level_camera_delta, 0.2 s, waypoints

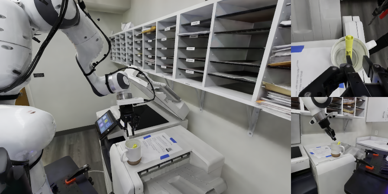R -82 433 659, 18 84 -51, -93 -1 -36, 27. Camera 592, 0 32 95, 100 0 0

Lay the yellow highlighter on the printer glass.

R507527486501488500499
